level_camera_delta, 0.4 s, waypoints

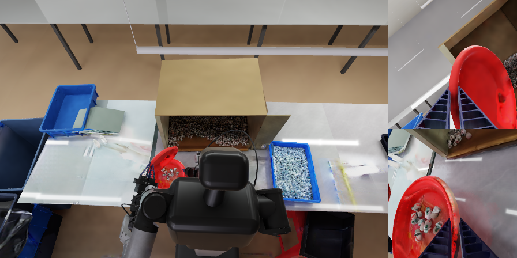R -80 1251 494, -64 59 50, 75 62 23, 13. L -234 1026 433, 23 -26 94, 80 61 -3, 13. Camera 1327, -2 85 53, 100 2 0

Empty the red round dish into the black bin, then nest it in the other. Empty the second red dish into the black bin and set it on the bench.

R545519483492501508487 L500500500500500500487
